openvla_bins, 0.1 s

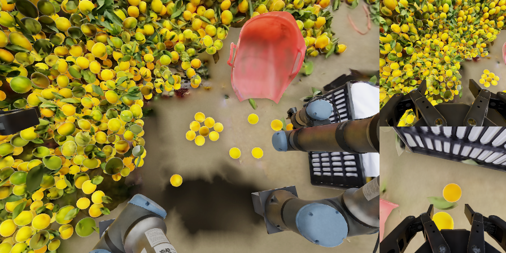R 533 -9 966, 18 17 97, 18 96 -21, 67. L -330 -23 338, -13 -29 95, 99 -11 10, 88. Camera 958, 8 -21 -97

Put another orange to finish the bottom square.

128 128 128 128 128 129 195 128 128 128 128 128 128 255
